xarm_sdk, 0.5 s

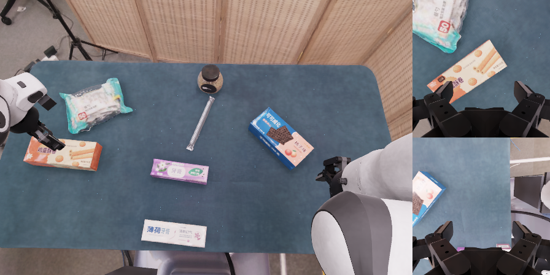R 324 -250 300, -3 3 -100, -100 2 3, 85. L 443 441 206, -1 0 -100, -58 -82 1, 85. Camera 241 -5 842, 35 3 -94, 9 -100 0
right.set_servo_cartesian([324.5, -250.1, 300.2, 178.5, 1.4, -91.2])
right.set_gripper_position(849)
left.set_servo_cartesian([443.4, 441.1, 205.7, 179.4, 0.4, -35.3])
left.set_gripper_position(850)

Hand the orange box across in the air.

left.set_servo_cartesian([491.4, 507.5, 150.5, 179.9, 0.1, -13.6])
